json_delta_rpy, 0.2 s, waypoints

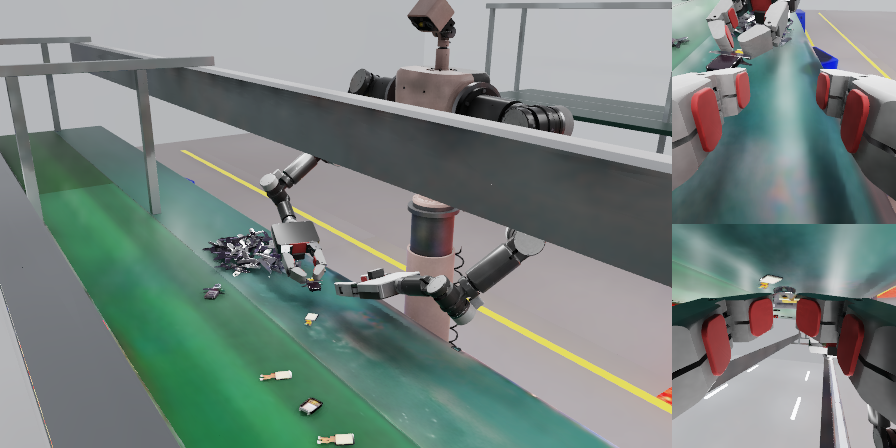R 410 -59 68, 17 93 -32, -98 18 1, 16. L 319 42 73, 7 -92 -38, -100 -7 -2, 76. Base. Camera 1091 1454 855, -43 -84 -34, -89 45 0

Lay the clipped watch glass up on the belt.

{"right": {"position": {"x": 11.4, "y": 1.5, "z": 1.4}, "rotation": {"roll": 0.3, "pitch": 0.0, "yaw": -2.4}, "grip": 0.14}, "left": {"position": {"x": 0.8, "y": -0.8, "z": 3.2}}}
